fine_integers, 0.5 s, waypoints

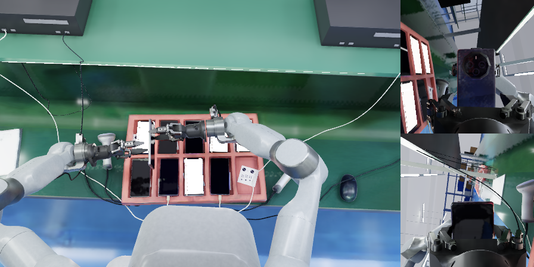R 536 136 259, -13 99 -6, 18 -3 -98, 78. L 493 160 252, 18 -98 3, -17 0 99, 89. Camera -6 -39 1314, 47 0 -88, 4 -100 1
53636,13584,25857,-16106,-2446,-346,7756,49289,16036,25225,15455,118,2768,8865

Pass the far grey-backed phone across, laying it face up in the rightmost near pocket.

54305,7210,25131,-18427,-2320,-435,3674,49212,18758,25323,17041,-53,2881,8936
